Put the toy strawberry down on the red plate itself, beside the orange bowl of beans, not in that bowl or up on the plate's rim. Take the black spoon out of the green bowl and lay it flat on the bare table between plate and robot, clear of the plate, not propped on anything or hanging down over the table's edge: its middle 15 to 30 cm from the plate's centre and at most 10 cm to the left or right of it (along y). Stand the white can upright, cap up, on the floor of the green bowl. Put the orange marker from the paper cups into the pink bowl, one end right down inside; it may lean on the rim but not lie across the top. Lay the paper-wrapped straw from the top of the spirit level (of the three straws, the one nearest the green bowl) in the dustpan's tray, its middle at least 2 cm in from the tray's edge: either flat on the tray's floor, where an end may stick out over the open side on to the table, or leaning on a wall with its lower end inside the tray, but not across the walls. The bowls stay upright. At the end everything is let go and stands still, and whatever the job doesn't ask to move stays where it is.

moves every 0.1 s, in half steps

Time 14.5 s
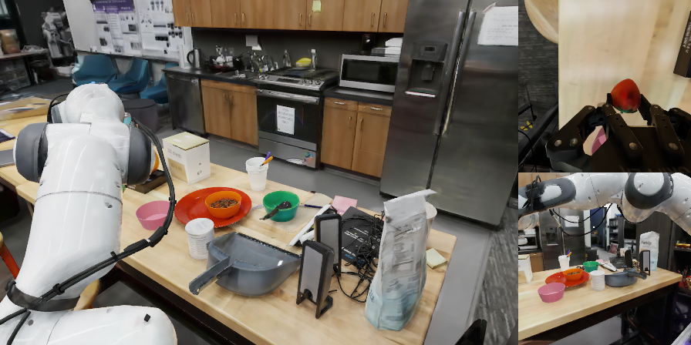C526 R382637497498600500549501587042e428559386

hold
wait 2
R516500503500498500490
R530502502
R573500502500494500490
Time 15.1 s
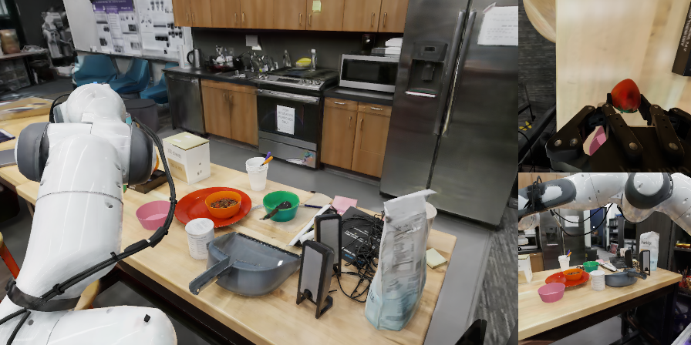C526 R383638498498600500549501587042e429559386

R609500497500490500490
R642498494499486498490
R660494490499484498490
R664494484498484501490
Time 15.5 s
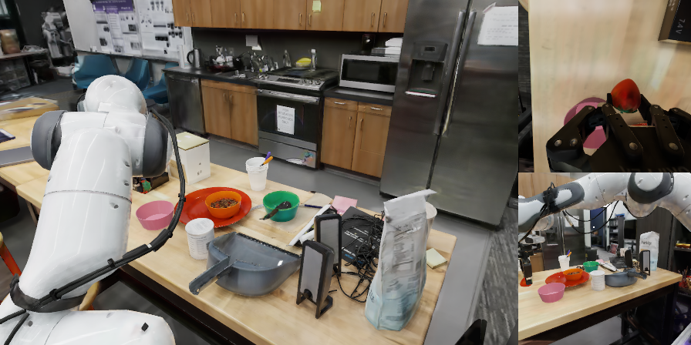C526 R407638500499600501543500590042e439553385

R662494483498484501490
R657496483498482501490
R653496484498482501490
R641498486499482503490
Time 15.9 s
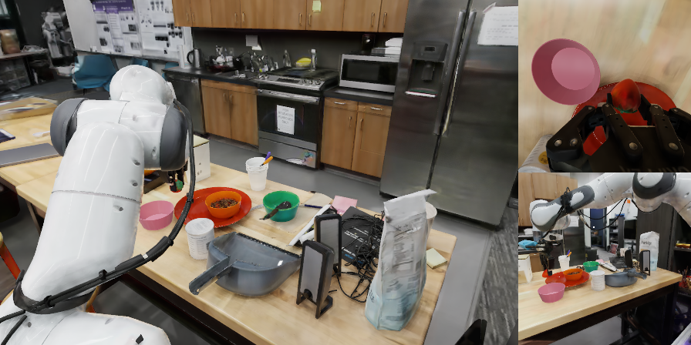C526 R434638499500600500536500593042e449548382

R629498488501484502490
R597516491501488502490
R568532493501490502490
R528556494499492503490
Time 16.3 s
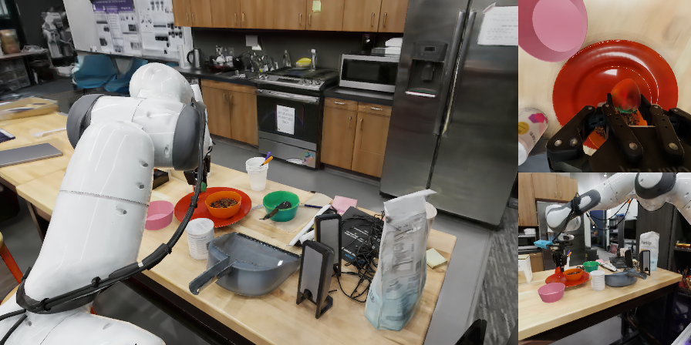C526 R450640498500600500531500595042e455547380

R506570498
R491570503
R487564507
R491550510
